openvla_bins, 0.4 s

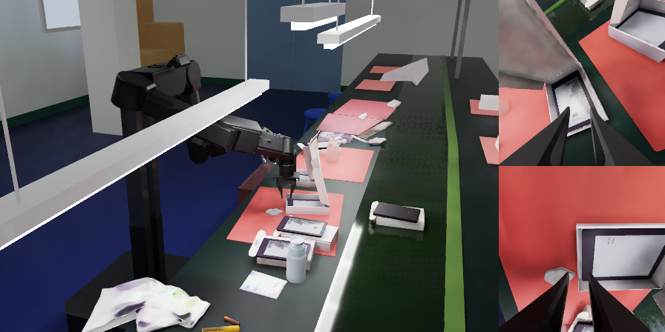R 147 118 1906, 2 94 33, 100 1 -9, 30. L 168 -17 2144, 69 72 -1, -60 57 -56, 30. Camera 821, 0 -94 -34

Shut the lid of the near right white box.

128 128 128 128 128 128 76 136 142 119 98 81 128 91
